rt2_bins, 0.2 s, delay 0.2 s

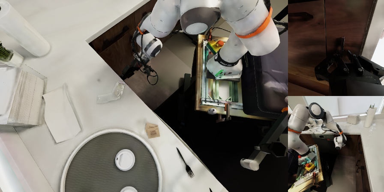R 609 166 -112, 61 76 -22, 12 18 98, 37. Camera 405 522 737, 4 -29 -96, -99 -15 0

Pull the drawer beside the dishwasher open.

0 128 128 128 128 129 128 156
